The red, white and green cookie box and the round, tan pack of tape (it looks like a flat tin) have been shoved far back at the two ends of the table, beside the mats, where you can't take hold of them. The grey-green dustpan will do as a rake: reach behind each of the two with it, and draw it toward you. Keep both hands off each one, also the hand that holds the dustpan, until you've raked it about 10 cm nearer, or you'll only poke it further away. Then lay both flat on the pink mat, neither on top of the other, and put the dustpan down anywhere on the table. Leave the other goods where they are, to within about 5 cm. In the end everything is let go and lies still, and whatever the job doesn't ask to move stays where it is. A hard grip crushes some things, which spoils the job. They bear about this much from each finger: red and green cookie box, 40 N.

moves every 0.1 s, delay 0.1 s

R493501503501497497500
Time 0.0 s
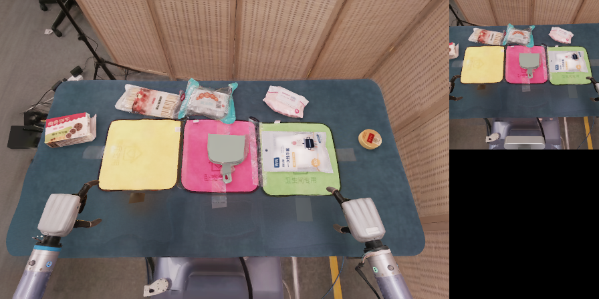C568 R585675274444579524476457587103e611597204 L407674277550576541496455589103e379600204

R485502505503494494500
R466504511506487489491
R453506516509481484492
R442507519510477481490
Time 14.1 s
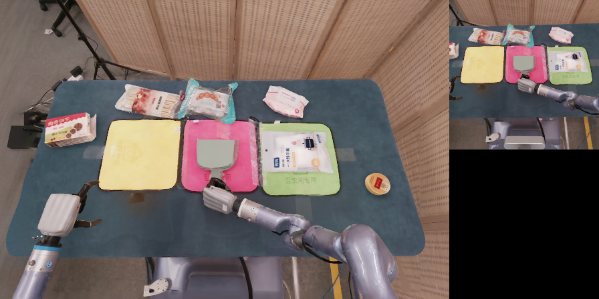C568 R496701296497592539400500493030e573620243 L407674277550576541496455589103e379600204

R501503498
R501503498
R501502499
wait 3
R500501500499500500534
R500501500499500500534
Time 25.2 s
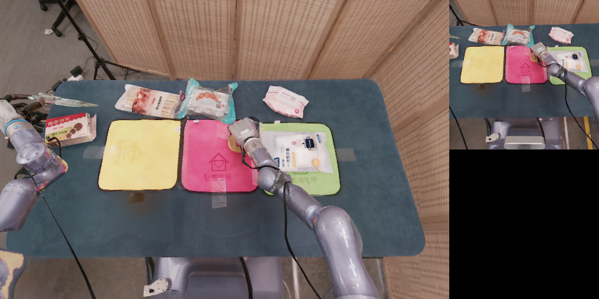C568 R516701338466593483454499589077e556612252 L359648350518532593402502519030e400606241

R500500501500500500533 L500512502500501500490
R500500500500500500520 L501522504500502500490
R499501499499500500506 L502528505500503500490
L503527505499503500490
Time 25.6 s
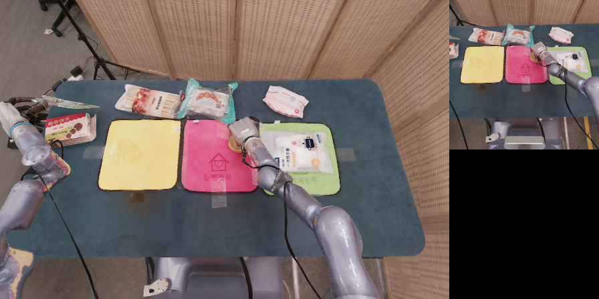C568 R516701338466593483455500589097e556612253 L358656351519530593402502520030e404610243

L504520505499503501490
R500491499 L504507502497501501490
R500481499 L503499498494499502490
R506469496502500501500 L499491496493496501490
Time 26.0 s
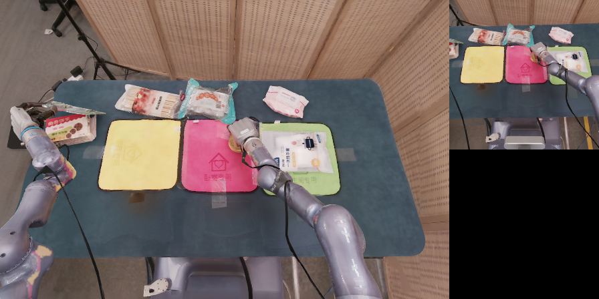C568 R516699337466592482454500589097e558609253 L359661351521535591402502522030e408612245

R512463491503501501500 L496490493491495502490
R526468478504503502500 L497488493491494501490
R536475468506504504500 L497489492490493501490
R544482457508505506500 L498489490490493501490
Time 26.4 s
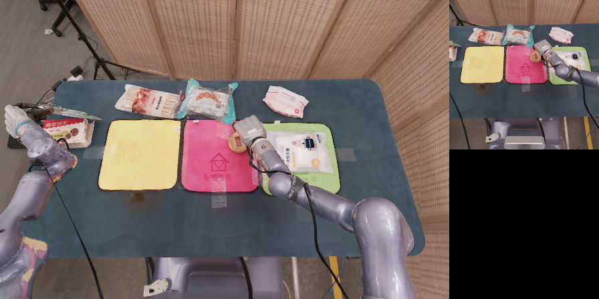C568 R523685328462592489456493589097e574597251 L358658348513550586401502513030e408607247

R547484453509505506500 L498490487491492501490
R549486451508506506500 L499492483493492500490
R549486451508506506500 L501494481494492500490
R549487450509505505500 L500497478496492500490
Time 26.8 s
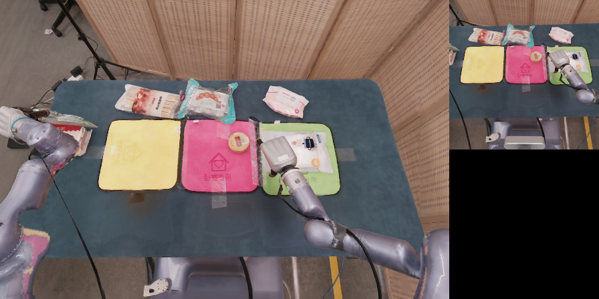C568 R539679312454589502462479590097e594598238 L359656343504558581400502504030e410603249

R550489449508505505500e534499447 L500498477497493500490
R548489450507505505500e527495449 L500499476498493501490
R547490452508505504500 L498499474499492501490
R540492459506504503500 L500499475498493500490
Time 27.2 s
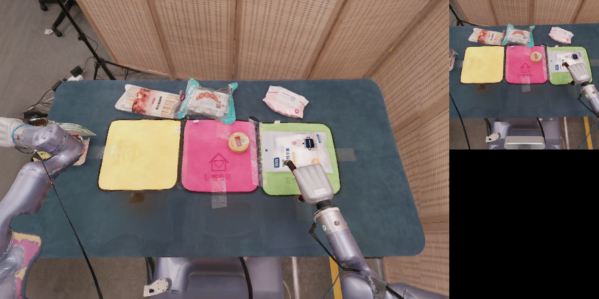C568 R559672290446582518472462588097e608597215 L360655332496561579400502493030e407603247

R534495466505504502500 L500498475498493500490
R523496478503503501500 L502499476499493500490
R516500486501502500500 L503500476499493500490
R508500494 L503499476499493500490
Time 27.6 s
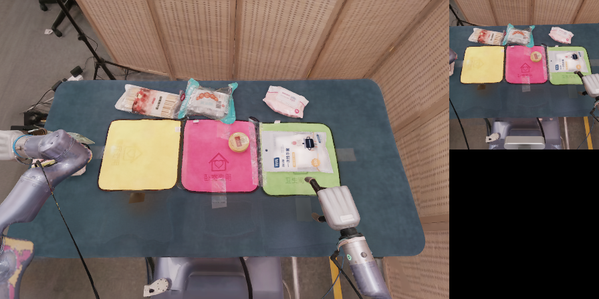C568 R568669280444579524476457587097e611596205 L362655324489562578401502484030e404603245

R505502497 L504499476499493500490
R503501499 L502487484499495501490
R503501499 L500475492498496501490
R502502499 L499464503497503504490
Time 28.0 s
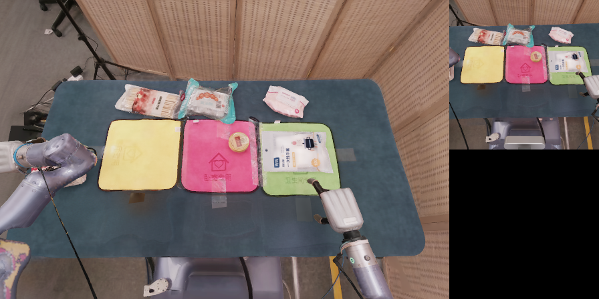C568 R569669279444579524476456587097e611596203 L363651316482564575403501475030e402602244

R502502499 L501462510495510507490
R502501500 L502471512491518513490
L503481513488525517490
L506490513487528520490
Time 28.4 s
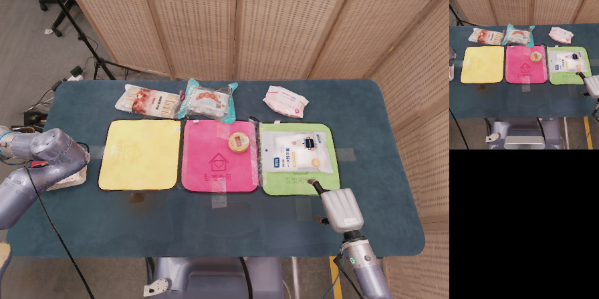C568 R569669279444579524476457587097e611596203 L365640320488569571401487496030e399596243

L509492512488529523490
L517498513489530523490
L519500512489530524490
L527505508489531523490
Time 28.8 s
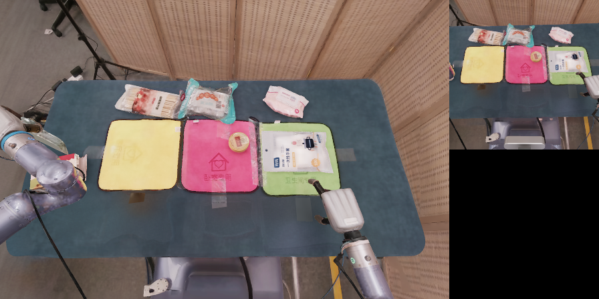C568 R570670279444580524476457587097e611596203 L371638326493578562418461541030e393592237

L534509504489531522490
L540514496487531521490
L543515491485531520490
L544518483484530520490
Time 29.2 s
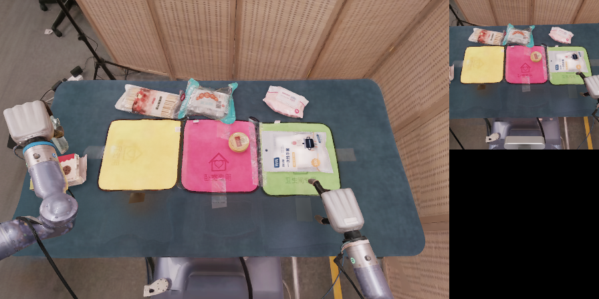C568 R570670279444580524476457587097e611596204 L389643326494588548466453582030e389587232

L545521478485530520490
L544527474487530521490
L542530472489530523490
L539536469493529524490
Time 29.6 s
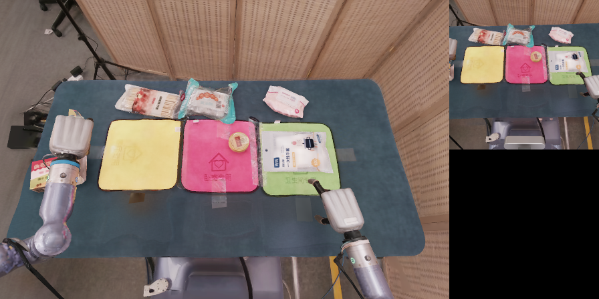C568 R570670279444580524476457587097e611596204 L406652317486592536511466593030e387583229

L537540469497529525490
L536548467499528526490
L535550468501528526490
L532553469503526523490
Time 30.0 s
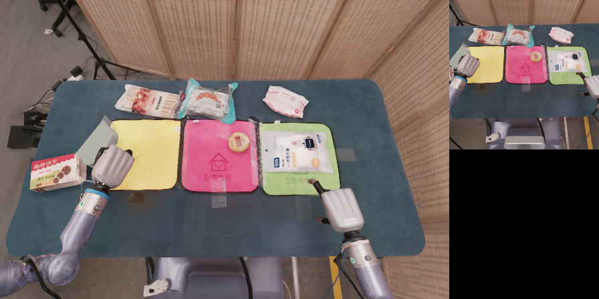C568 R570670279444580524476457587097e611596204 L422669305467585542558483580030e388592230

L529555470505524522490
L520553478503517515490
L513550486501510508490
L504537495501504504490
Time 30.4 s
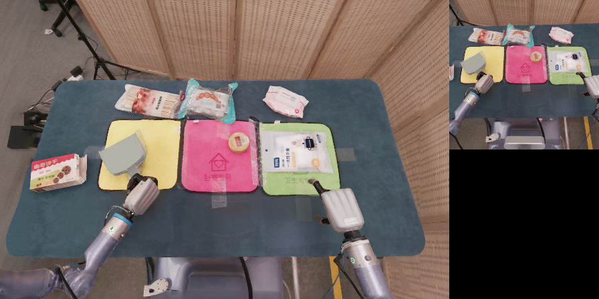C568 R570670279444580524476457587097e611596204 L432691295461573556581498559030e392610230

L503527497
L500515500
L500509499
L499504499
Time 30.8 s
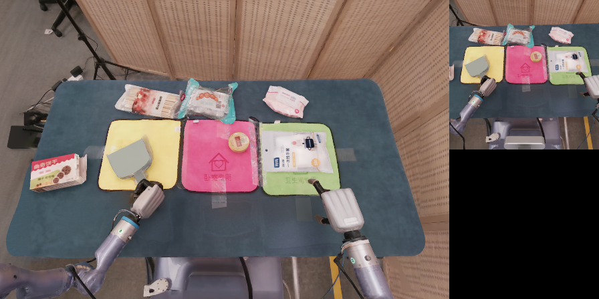C568 R570670279444580524476457587097e611596204 L433701294461572557582499557030e396618229

hold
hold
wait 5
L500500500500500501534
L500500500500500500534
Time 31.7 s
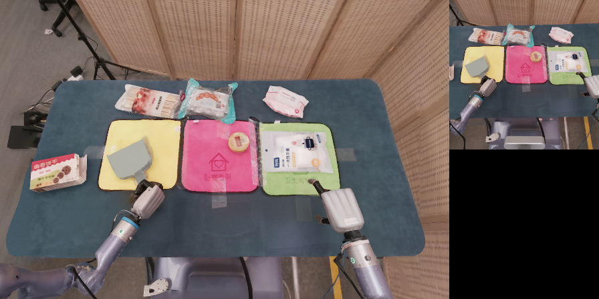C568 R570670279444580524476457587097e611596204 L433701294460571558582500557031e396619229

L500500500500500500521
L500500500500500500507
hold
hold
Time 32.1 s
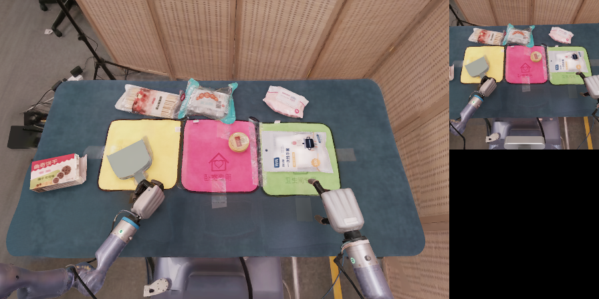C568 R570670279444580524476457587097e611596204 L433701294460572558582500557050e396618229

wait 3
L501491498
L503482496
L495472499499496497506
L487467501497491495506
L469471508493484490513
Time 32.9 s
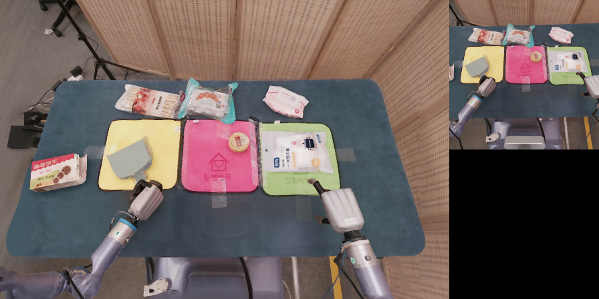C568 R570670279444580524476457587097e611596204 L433694292461574554580499560052e393612229

L456480513489478485512
L446483516488474485515
L448485516488474484512
L447485517488474484516
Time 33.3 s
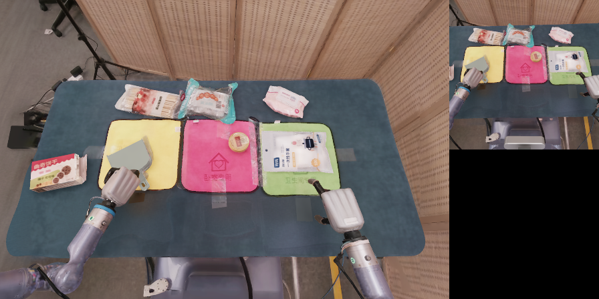C568 R570670279444580524476457587097e611596204 L415686297466590528555495583066e387597229

L447484517488474484513
L446484518488474484516
L447484517487475484512
L449487516488477485515
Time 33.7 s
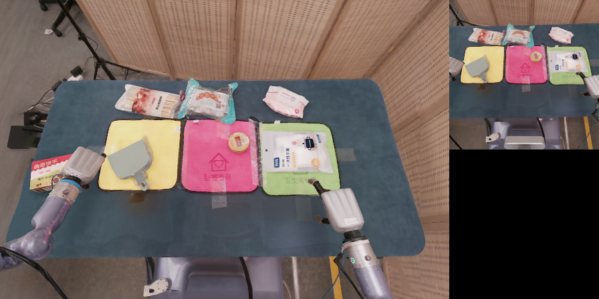C568 R570670279444580524476457587097e611596204 L390681303489599497514505599086e387580229

L451490516490479487512
L455500514492485490509
L457507513494490492505
L466516507496495495500
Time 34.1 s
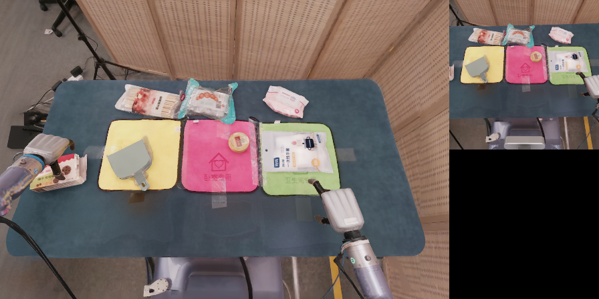C568 R570670279444580524476457587097e611596204 L372679309505599486493514599096e388578229

L472518504498498498500
L484514503
L490509502
L497504501
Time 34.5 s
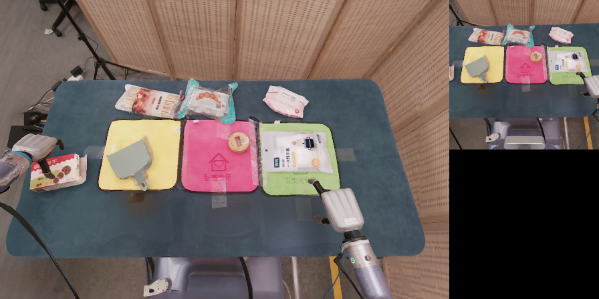C568 R570670279444580524476457587097e611596204 L361684311508598484490517598096e386591228

hold
hold
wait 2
L500503500
L500505500
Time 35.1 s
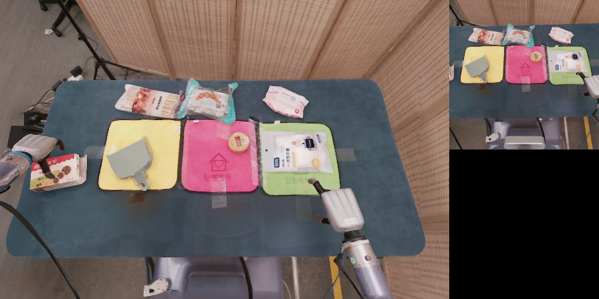C568 R570670279444580524476457587097e611596204 L360685311509598484490517598096e386593228

L501507500
L500507500
L500505500
L500505499
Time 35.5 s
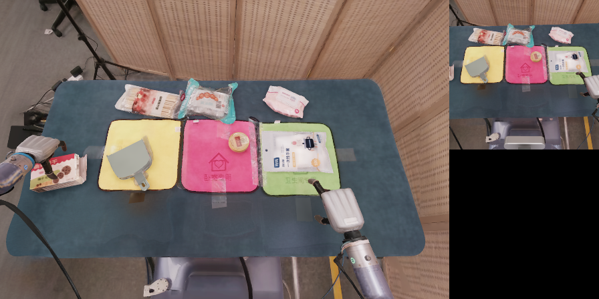C568 R570670279444580524476457587097e611596204 L361688311509598484490517598096e387596228

L500506499500501500500
L499507499
L500507499
L501507499
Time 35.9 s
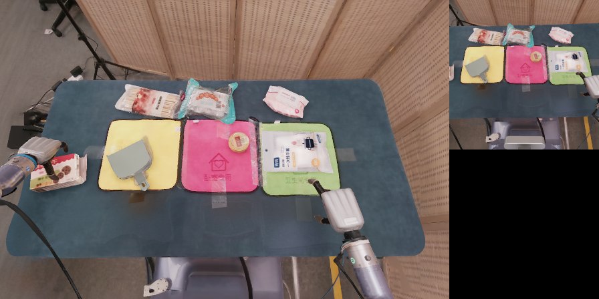C568 R570670279444580524476457587097e611596204 L361690311508598484491517598096e387598228

L500507499
L499505500
L500503497
L501501494
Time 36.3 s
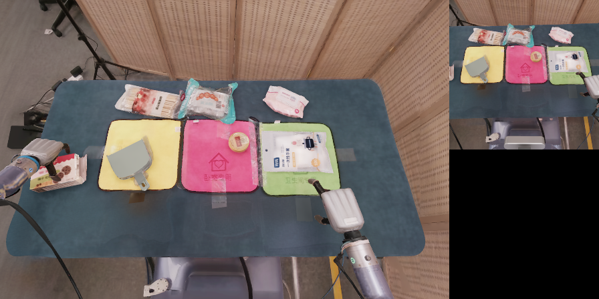C568 R570670279444580524476457587097e611596204 L361692311509598484491517598096e387600227

L500501493
L498500493
L499500494
L499500494500501501500
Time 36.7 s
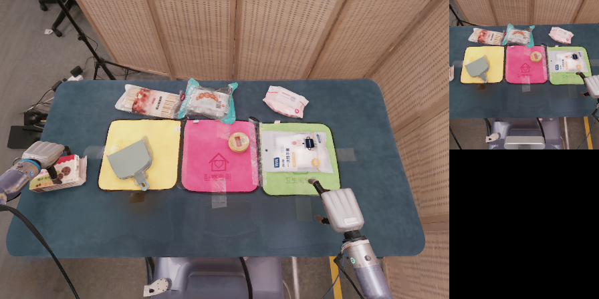C568 R570670279444580524476457587097e611596204 L362693308509598484491517598096e386599225

L499500494501501501500
L499500493
L498499495502500501500
L498499496504500501500
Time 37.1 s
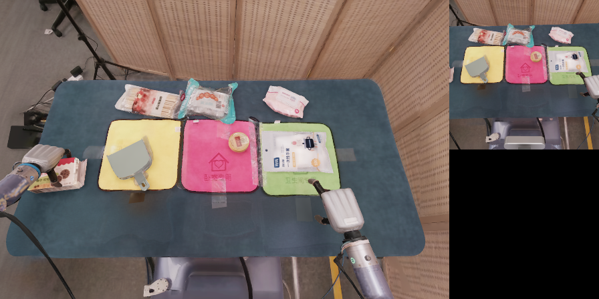C568 R570670279444580524476457587097e611596204 L362693306508598485492516598096e384599222

L499500497506499501500
L500502497505499501500
L500502498504500501500
L500502498504500500500
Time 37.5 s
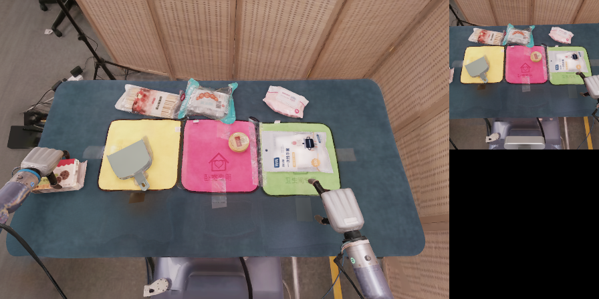C568 R570670279444580524476457587097e611596204 L362693305506599492492509599096e382602216

L500502498504499500500
L500502498504500500500
L500502499504500501500
L501503499503499500500
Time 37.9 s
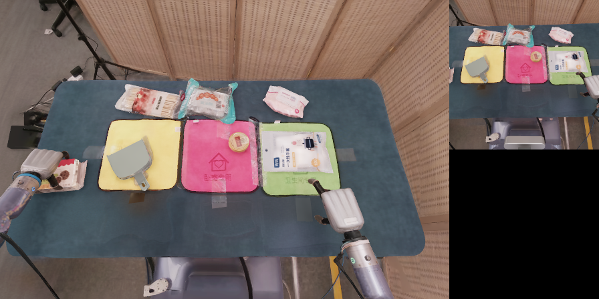C568 R570670279444580524476457587097e611596204 L362693305505600498492503600096e382607211

L501504499502500500500
L500504499
L500505499
L500505499
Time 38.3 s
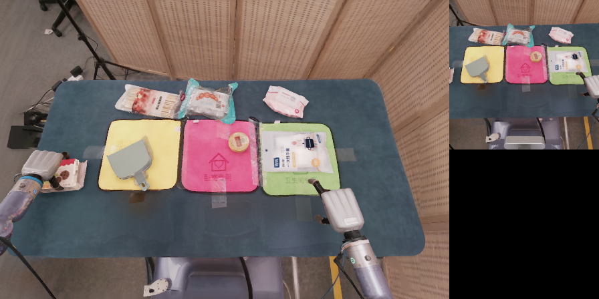C568 R570670279444580524476457587097e611596204 L362694305505600500491500600096e383611209

L500504499
L501503499
L500502499
hold
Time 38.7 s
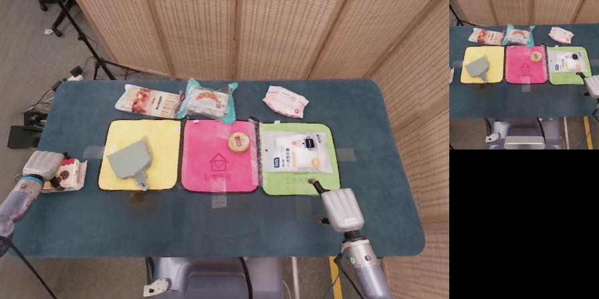C568 R570670279444580524476457587097e611596204 L362695304505600500491500600096e384612209

hold
hold
L500501499500500500460
L500501499500500500460
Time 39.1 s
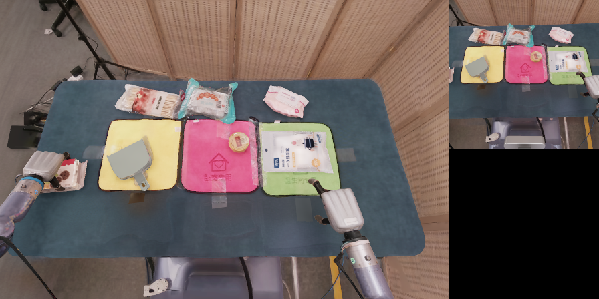C568 R570670279444580524476457587098e611596204 L362696304505600500491500600096e384613208

L500501499500500500460
L500501499500500500460
L500501499500500500460
L502493500
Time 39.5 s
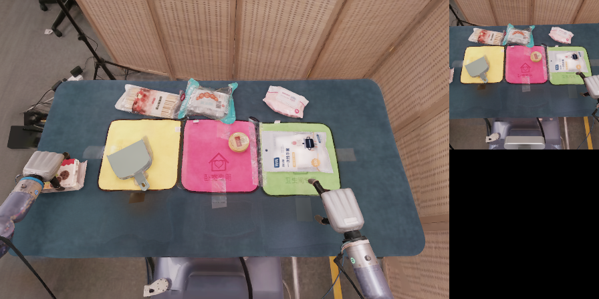C568 R570670279444580524476457587098e611596204 L362696304505600501491500600095e383612208

L504486500
L510472502
L516461504
L529465505501501502490
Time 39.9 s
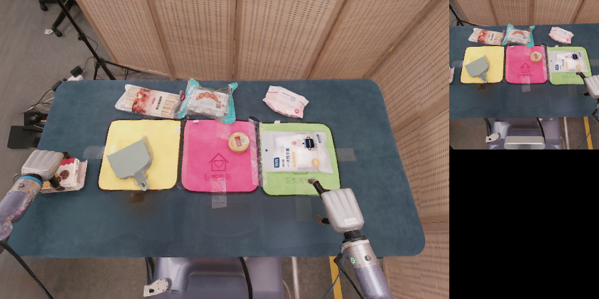C568 R570670279444580524476457587098e611596204 L366689304507600500491501600095e381602211

L540474505501501502490
L557487504500502500490
L564493505500503501490
L569496505
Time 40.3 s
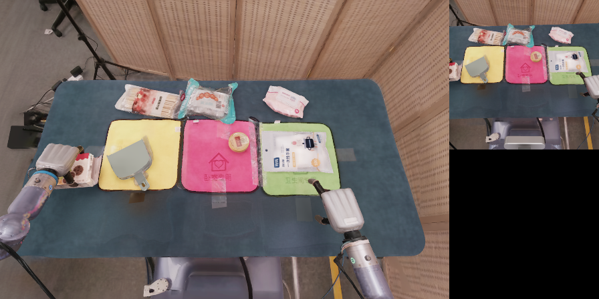C568 R570670279444580524476457587098e611596204 L390681305505600499495501600095e384586223

L569495505501502500490
L569497505501503499490
L570498505
L571498504501502500490
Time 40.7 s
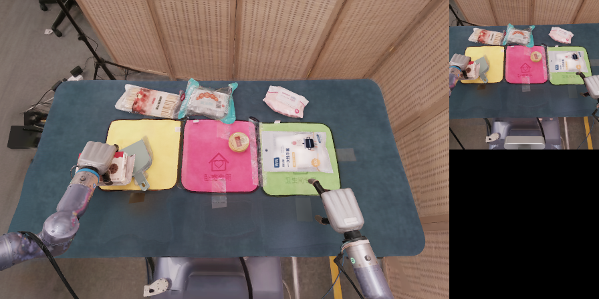C568 R570670279444580524476457587098e611596204 L414680306505600500497501600095e391586235

L573498503500503500490
L573498503500503500490
L573497504501503499490
L572497504501503499490
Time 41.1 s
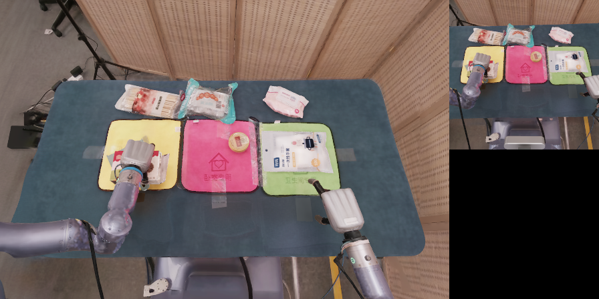C568 R570670279444580524476457587098e611596204 L447680308505600499502500600095e411593251

L572497504500503500490
L574497503500503500490
L574498502500503499490
L568503501500503499490
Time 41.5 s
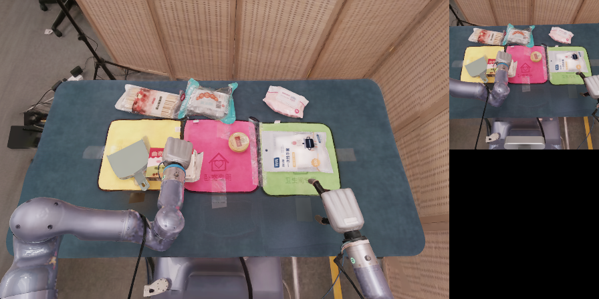C568 R570670279444580524476457587098e611596204 L472680310505600499505501600095e430598258

L563507501
L550519500500502500490
L540529499
L522528499
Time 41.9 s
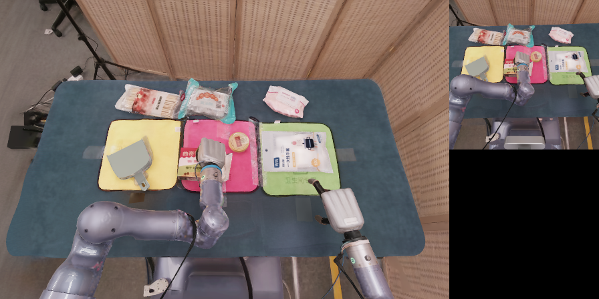C568 R570670279444580524476457587098e611596204 L496688311505600499507501600095e451605256

L513523499
L505514501
L503507499
L502501501
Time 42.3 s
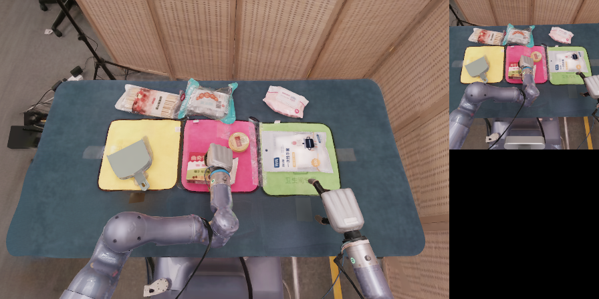C568 R570670279444580524476457587098e611596204 L499694310505600499508501600095e457610254

hold
L501498501
L501498500
L501498500
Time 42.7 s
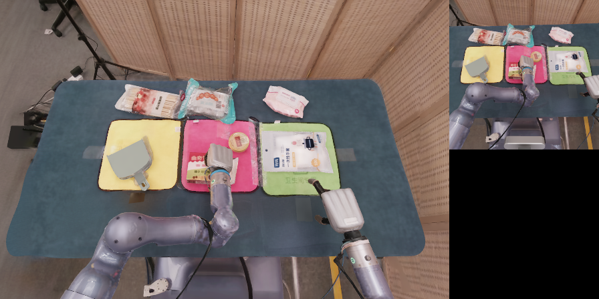C568 R570670279444580524476457587098e611596204 L499695310505600499508501600095e457611253

L501499501
hold
hold
hold
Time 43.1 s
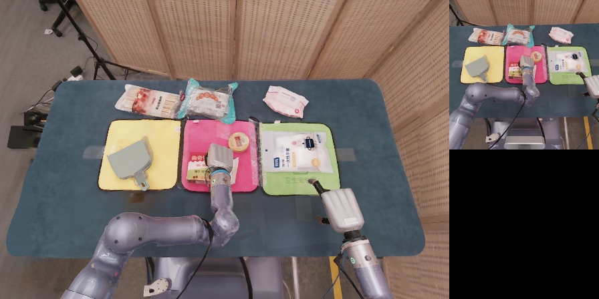C568 R570670279444580524476457587098e611596204 L499695310505600499508500600095e457611253

hold
L500500500500500499514
L500500500500500499514
L499500500500500500511
hold
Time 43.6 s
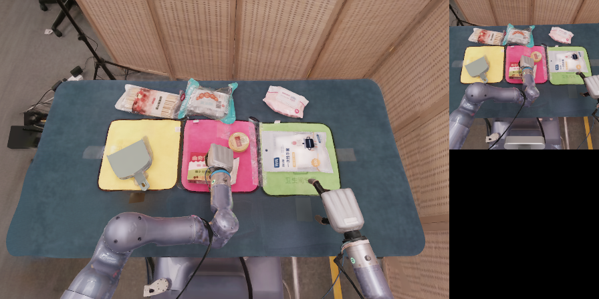C568 R570670279444580524476457587098e611596204 L499694310506600499508500600096e456611254

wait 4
L499500500500500495500
L499500500499500489500
L498501501498500482500
L498501501498500477500
